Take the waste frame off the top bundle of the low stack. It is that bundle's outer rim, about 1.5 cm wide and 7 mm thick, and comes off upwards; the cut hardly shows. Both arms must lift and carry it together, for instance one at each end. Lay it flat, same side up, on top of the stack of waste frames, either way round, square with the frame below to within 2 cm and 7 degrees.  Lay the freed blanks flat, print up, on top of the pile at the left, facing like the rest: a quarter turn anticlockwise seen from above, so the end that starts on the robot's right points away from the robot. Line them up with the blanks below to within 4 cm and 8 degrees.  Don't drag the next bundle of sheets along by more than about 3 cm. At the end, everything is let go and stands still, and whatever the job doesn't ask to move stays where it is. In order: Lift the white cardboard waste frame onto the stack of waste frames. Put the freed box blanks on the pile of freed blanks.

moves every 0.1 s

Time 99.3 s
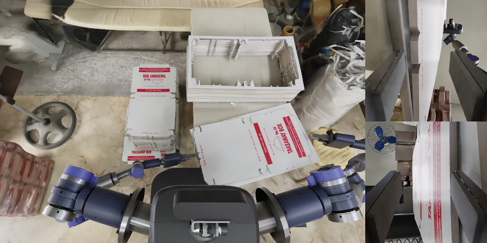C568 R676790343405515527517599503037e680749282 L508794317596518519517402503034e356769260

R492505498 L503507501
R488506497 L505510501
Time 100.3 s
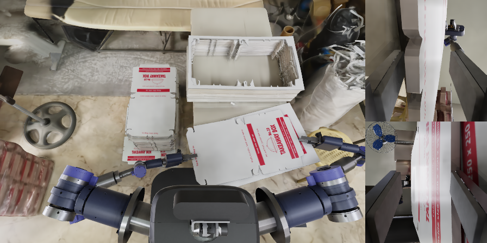C568 R660792341405516527517598504037e661764278 L511797318597518519517402503034e357769263

R504493500 L502498500
R516488502 L501498500
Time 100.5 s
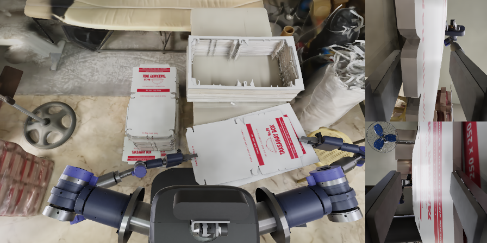C568 R661791340405515527517599503037e662764278 L511797318596518519518402503034e357770262

R525482498e526484499 L500496500499501500466
R529478493e528483496 L500496500499501500466
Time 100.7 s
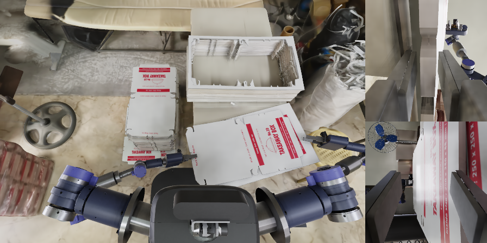C568 R666787340405515527517599503037e667761278 L511796318597518519518402503012e357770262

R527479484 L500496501500500500484e504502492
R522480478 L500498500500499500492e505502490
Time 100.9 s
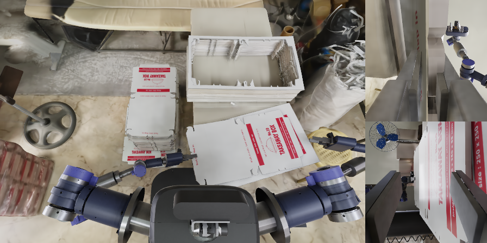C568 R671782336405515526517599503037e671759276 L511795318597518518518402503008e358770261

R514486482 L500498500500499500492
R509492489 L500499500499500500492
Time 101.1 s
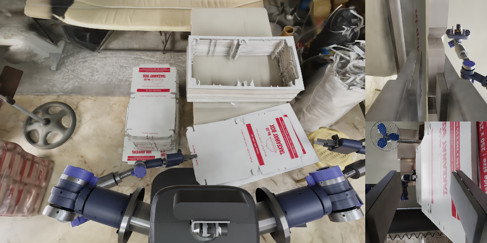C568 R674780333405515527517599503037e672758275 L511795318597518519518402503008e358770260

R504496495
R501499499e505497496
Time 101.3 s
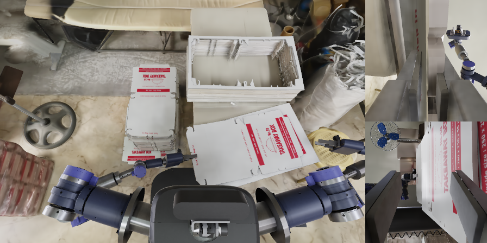C568 R675779332405515526517599503037e673758274 L511795318597518519518402503008e358770260

Re504498496
hold
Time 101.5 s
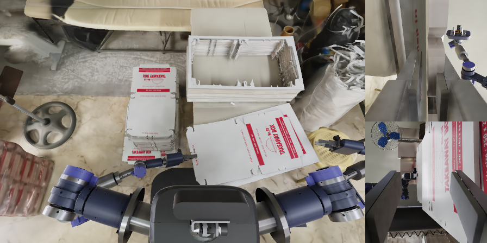C568 R675779331405515526517599504037e673757273 L511795318597518519518402503008e358770260

hold
hold
L500497500
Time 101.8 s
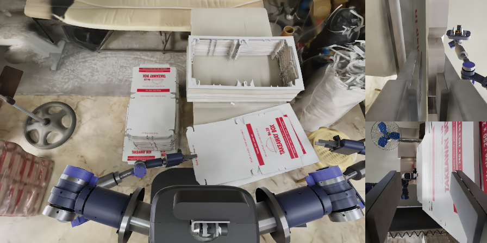C568 R675779331405515526517599503037e673757273 L511795318597518519518402503008e358770259

L500493500
L500487502500500502492
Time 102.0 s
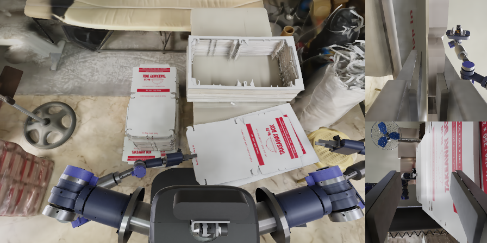C568 R675779331405515526517599503037e673757273 L511793318596519518519402503008e360771257

L499482503500501503492e516505478
L497475508500502504492
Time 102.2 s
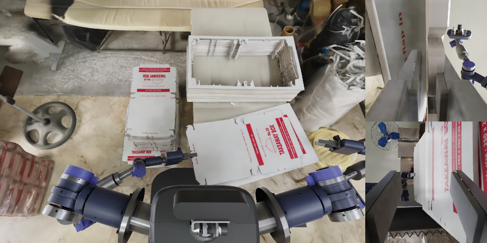C568 R675779331405515526517599503037e673757273 L510789319596522517522402503008e363772254

L495471513499503504492
L491466522500505504492
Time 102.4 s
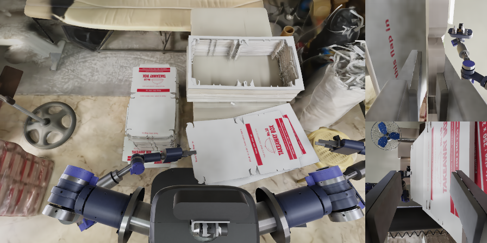C568 R675779331405515526517599503037e673757273 L509783322596525514525403504008e364773257

L488463530500507504492
L484459537501508503492
